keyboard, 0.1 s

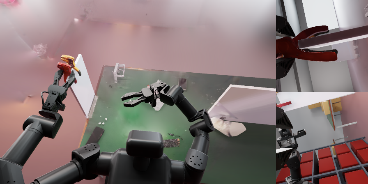R -59 821 493, -94 1 -33, 32 -24 -92, 44. L -377 685 603, 13 0 99, -97 -22 12, 44. Camera 1222, 2 82 57, 100 -3 0

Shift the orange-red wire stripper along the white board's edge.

L> f1 z36
